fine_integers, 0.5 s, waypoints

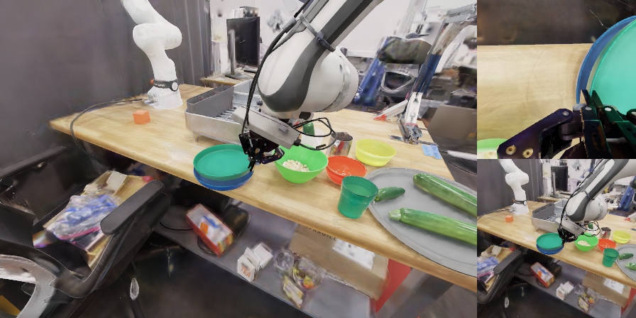R 671 232 60, 18 22 -96, 81 53 27, 3. Camera 263 485 390, 75 -38 -54, -45 -89 1
67100,23236,6035,14413,26948,4265,295

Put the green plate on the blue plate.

67538,23426,3741,14751,26469,4547,24
